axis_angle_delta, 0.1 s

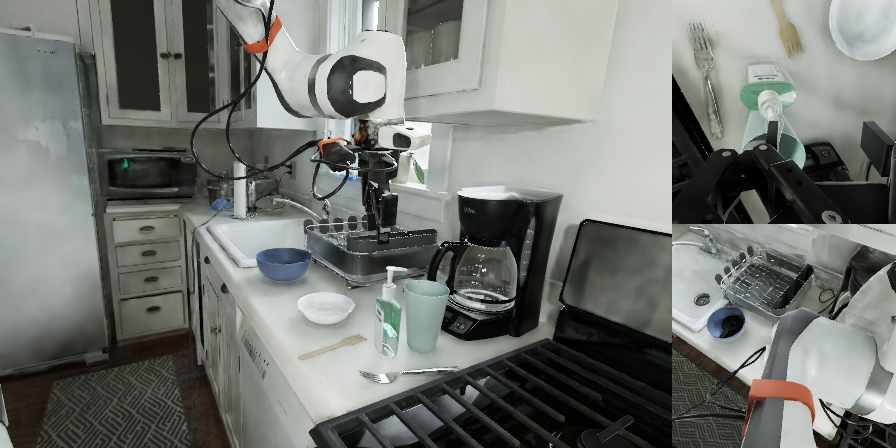R 582 -191 237, 17 2 -99, 74 66 14, 64. Camera -69 -463 408, 85 48 -22, 50 -87 4

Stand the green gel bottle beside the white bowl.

position: -0.2 -1.9 -1.4; rotation: -0.32 0.93 0.19 5.2; gripper: 6.4
